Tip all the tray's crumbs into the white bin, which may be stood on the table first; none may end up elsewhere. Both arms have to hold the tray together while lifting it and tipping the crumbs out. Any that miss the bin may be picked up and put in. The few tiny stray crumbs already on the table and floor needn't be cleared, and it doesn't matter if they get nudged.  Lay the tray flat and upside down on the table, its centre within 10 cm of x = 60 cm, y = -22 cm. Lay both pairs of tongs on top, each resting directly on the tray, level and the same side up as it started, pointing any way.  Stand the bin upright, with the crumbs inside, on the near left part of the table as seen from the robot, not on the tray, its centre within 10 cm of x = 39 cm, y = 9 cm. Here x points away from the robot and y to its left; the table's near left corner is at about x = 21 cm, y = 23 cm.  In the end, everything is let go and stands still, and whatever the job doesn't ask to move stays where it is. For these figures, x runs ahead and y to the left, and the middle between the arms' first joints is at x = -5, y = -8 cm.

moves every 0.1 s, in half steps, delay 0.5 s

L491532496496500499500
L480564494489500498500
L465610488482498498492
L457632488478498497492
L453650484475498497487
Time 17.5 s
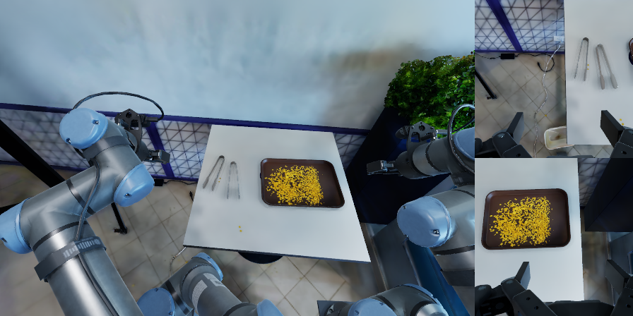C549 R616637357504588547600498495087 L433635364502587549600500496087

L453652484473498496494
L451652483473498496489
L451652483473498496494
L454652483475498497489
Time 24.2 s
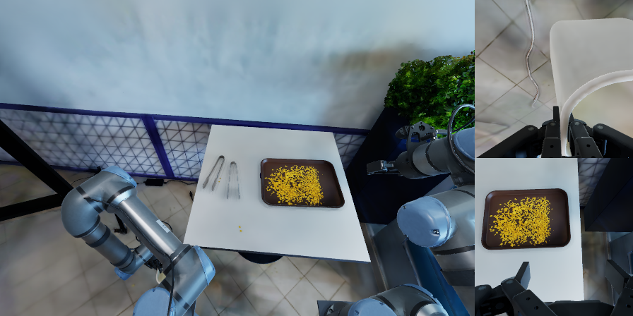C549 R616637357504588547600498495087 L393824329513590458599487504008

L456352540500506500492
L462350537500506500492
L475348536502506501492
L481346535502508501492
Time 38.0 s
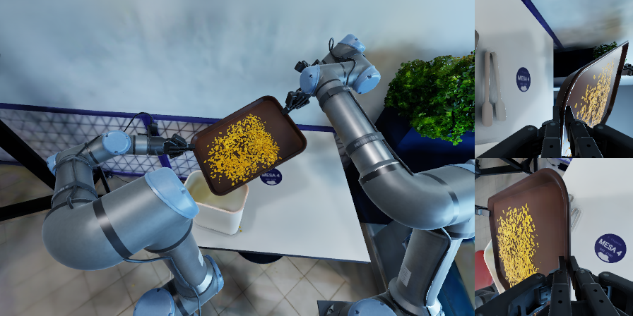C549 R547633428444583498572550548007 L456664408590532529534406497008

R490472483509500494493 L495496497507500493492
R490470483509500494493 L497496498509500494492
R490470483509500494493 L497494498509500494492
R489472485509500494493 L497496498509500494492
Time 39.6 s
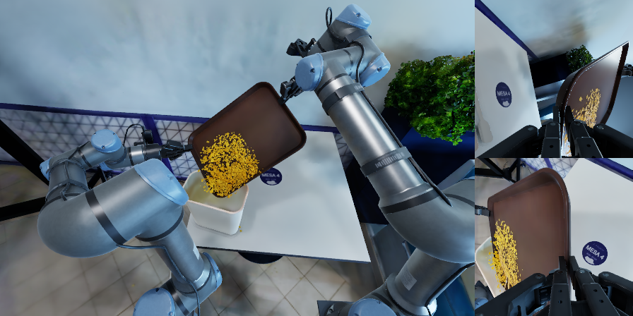C549 R539613417458589517578526557007 L455662405593511534520405476008

R486474481509500494493 L497496498509498494492
R486472478509500494493 L496494499510500492492
R484472477510500492493 L496494499510500492492
R482470473512500494493 L494494498510500492492
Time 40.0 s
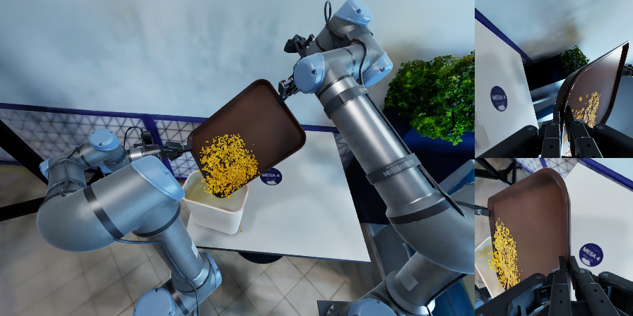C549 R537609413461589522579520558007 L455661404594505535516406471008

R480468472513500492493 L495494497510500492492
R477466470513500492493 L494492498513500492492
R476462469514500490493 L494492498514500490492
R473460462517500490493 L492490497515500489492
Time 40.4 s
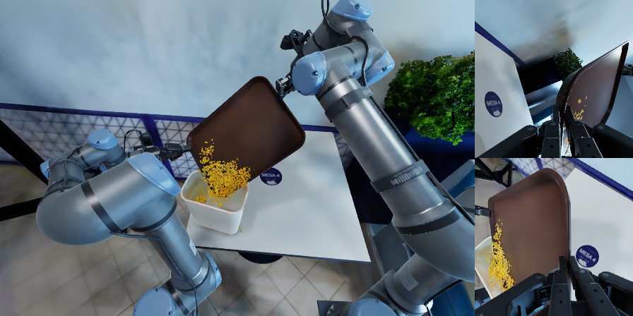C549 R535604410465590527579513559007 L454660404594499535512407465008

R468460458517500490493 L492490497516500487492
R463458455518500488493 L489488498518500488492
R460458453519500486493 L488490496519500486492
R457458446522500486493 L486488495519500486492
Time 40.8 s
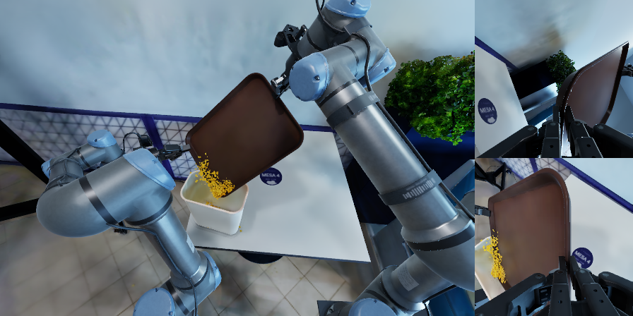C549 R531599405470589534580504560007 L454659403594492534507409458008

R454460444522500486493 L487490494520500485492
R456466443521500488493 L487490494521498488492
R457470446519500486493 L487492494519500486492
R475482466512500494493 L491494496513500492492
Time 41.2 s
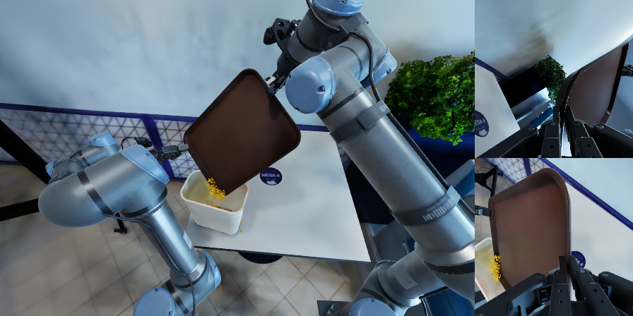C549 R524591397477587544580491560007 L452657403592481533500414448008

R489492485 L496498499505500496492
hold
hold
hold
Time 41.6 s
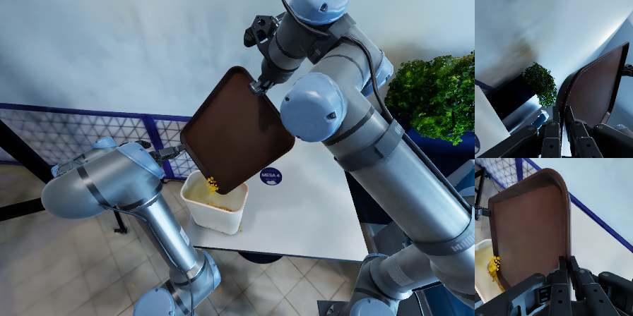C549 R516585387484582555578476557007 L450655402590469530494422438008

R500496500
hold
hold
hold
